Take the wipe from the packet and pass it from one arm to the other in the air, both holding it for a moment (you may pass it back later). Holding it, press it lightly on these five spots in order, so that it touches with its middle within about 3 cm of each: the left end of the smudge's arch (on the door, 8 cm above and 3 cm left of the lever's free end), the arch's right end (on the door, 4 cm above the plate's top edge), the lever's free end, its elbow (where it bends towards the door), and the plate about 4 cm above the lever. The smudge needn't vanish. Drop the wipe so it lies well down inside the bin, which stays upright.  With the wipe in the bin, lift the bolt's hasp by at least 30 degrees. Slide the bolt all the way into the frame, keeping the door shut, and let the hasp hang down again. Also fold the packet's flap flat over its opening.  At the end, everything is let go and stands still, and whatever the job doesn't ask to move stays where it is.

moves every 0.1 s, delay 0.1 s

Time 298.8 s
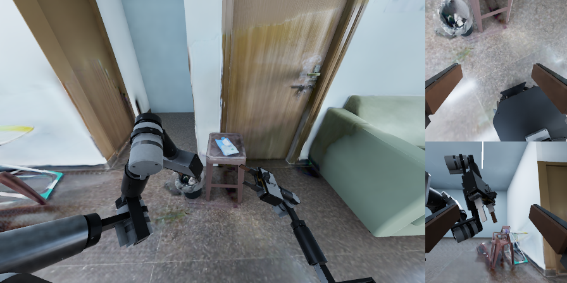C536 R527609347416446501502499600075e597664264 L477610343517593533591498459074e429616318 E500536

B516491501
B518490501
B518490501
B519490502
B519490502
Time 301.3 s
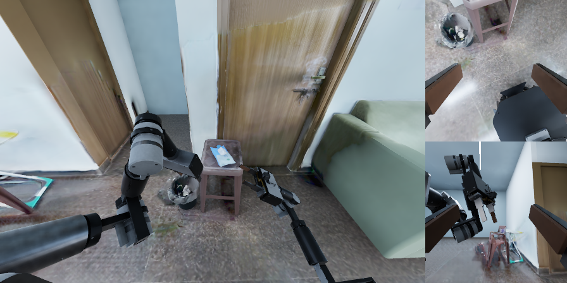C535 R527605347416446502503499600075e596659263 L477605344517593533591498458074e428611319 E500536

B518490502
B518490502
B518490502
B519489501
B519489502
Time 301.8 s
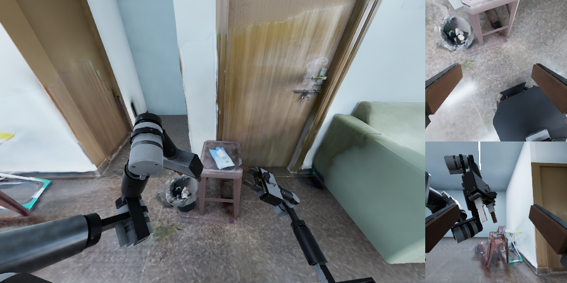C535 R529609348416446501501499600075e600664265 L480610345517593533591498459074e431616319 E500536

B519489501
B519490502
B519490502
B518490502
B518490502
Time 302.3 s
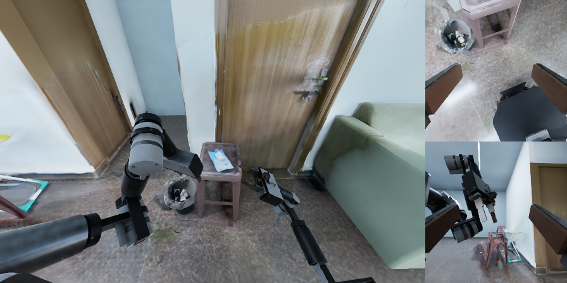C535 R526609347416446502502499600075e596664264 L477610344517593533591498459074e428616319 E500536

B518490501
B518490501
B519490502
B519490502
B519490502
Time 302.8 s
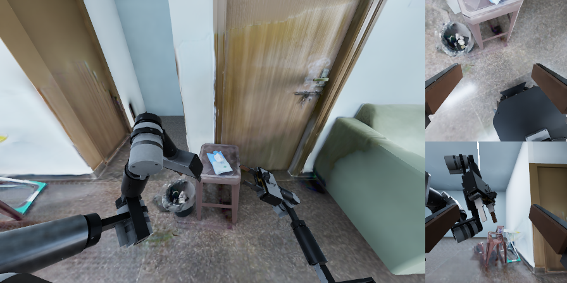C535 R524608347416446501501499600075e594662264 L474608344517593533591498460074e426614318 E500536

B519490502
B518490502
B518489501
B518489501
B519489501
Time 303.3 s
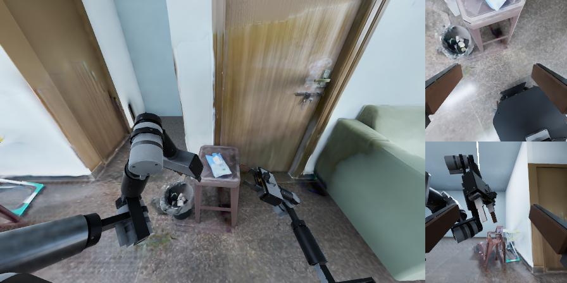C535 R528609350416446501502499600075e598663267 L478609346517593533591498459074e429615321 E500536

B519490502
B519490502
B519490502
B518490502
B518490502
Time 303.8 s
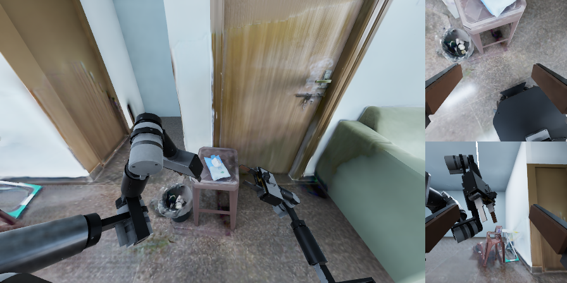C535 R525606347416446500500499600075e596661265 L475607343517593533592498460074e427613317 E500536

B518490501
B518490501
B519490502
B519490502
B519490502
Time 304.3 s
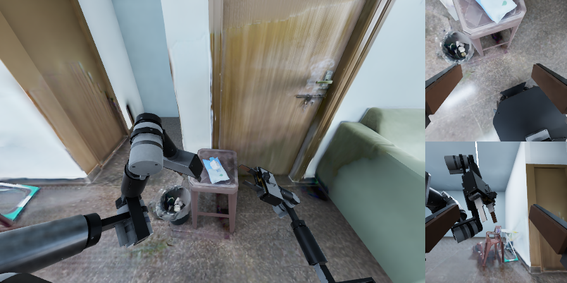C536 R529611348416446501502499600075e600665264 L480611344517593533591498459074e431617319 E500536

B519489502
B518489501
B518489501
B518490502
B519490502
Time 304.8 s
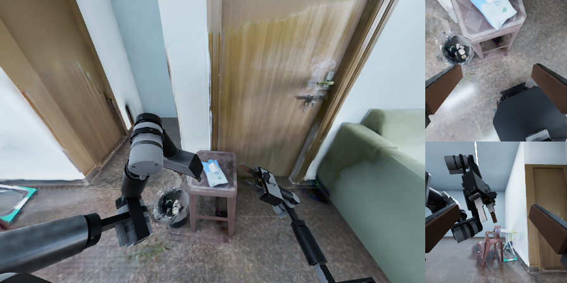C535 R533605346416446501501499600075e603659263 L483605342517593533591498460074e435611317 E500536

B519490502
B519490502
B519490501
B519490501
B518490501
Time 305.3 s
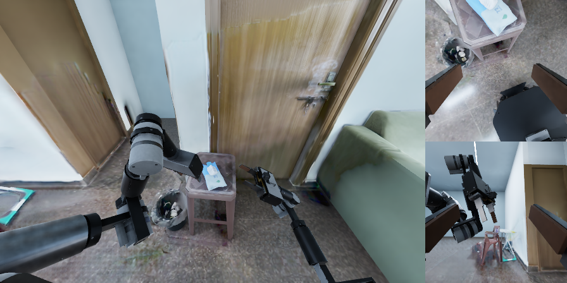C535 R529609348416446501501499600075e600663265 L480609344517593533592498460074e431615318 E500536

B518490502
B518490502
B518490502
B519489502
B519489502
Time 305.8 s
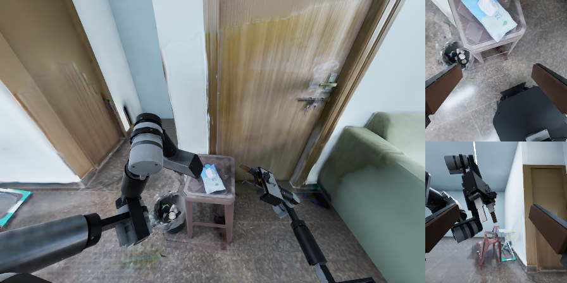C535 R533608351416446501502499600075e603663268 L483609348517593533591498459074e434615322 E500536

B519489502
B519490502
B519490501
B518490501
B518490501
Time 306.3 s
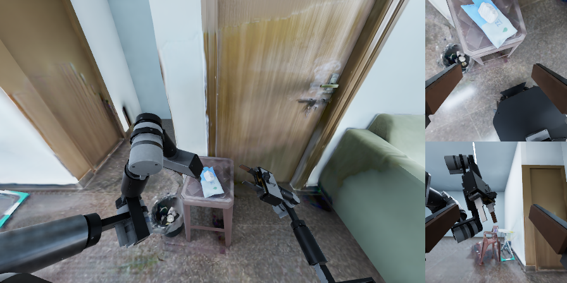C535 R529608351416446502503499600075e598663267 L479609348517593533591498458074e430615323 E500536

B518490502
B518490502
B519490502
B519489502
B519489501
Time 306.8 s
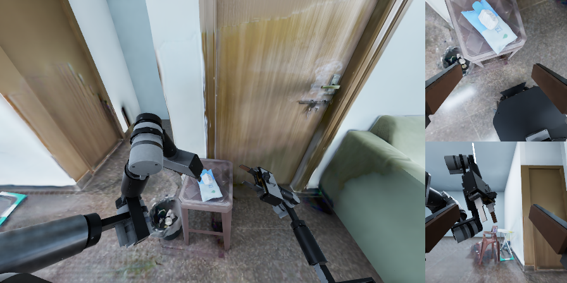C535 R529607348416446500501499600075e600662266 L479608344517593533592498460074e431614319 E500536

B519489501
B519490502
B518490502
B518490502
B518490502
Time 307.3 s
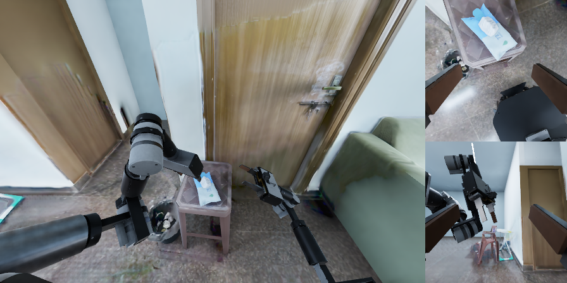C535 R527607349416446500501499600075e598662266 L478608345517593533592498460074e429614319 E500536

B518490501
B519490501
B519490502
B519490502
B519489502
